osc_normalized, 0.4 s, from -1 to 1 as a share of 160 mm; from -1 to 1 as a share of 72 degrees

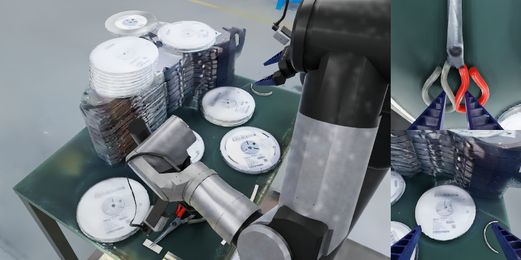R 243 -229 147, 81 10 -58, 14 -99 3, 103. L 229 204 15, -5 -23 -97, 98 -21 0, 28. Camera -21 601 733, 37 -61 -70, -86 -51 -1

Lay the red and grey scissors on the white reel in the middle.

[0.000, 0.000, 0.000, 0.000, 0.000, 0.000, -1.00, 0.028, -0.015, 0.190, -0.002, -0.002, -0.178, 0.73]
